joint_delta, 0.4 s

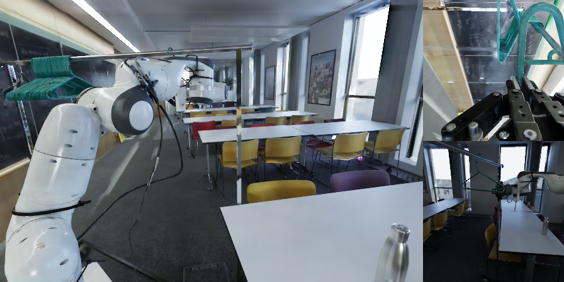R joints -5 23 17 -74 83 85 -7, 593 354 650, -29 96 0, -1 0 100, 8. Camera -33 -526 670, 72 65 -25, 66 -75 -4

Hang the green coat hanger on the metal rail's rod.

R500500500502500500504523
